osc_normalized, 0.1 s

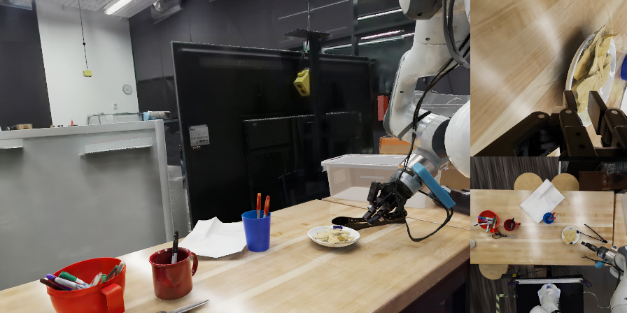R 386 -275 62, 39 66 -65, 35 54 76, 18. Camera -32 532 350, 77 -63 -11, -64 -77 -7

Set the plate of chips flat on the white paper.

[0.002, 0.000, -0.001, 0.000, 0.000, 0.000, 0.58]
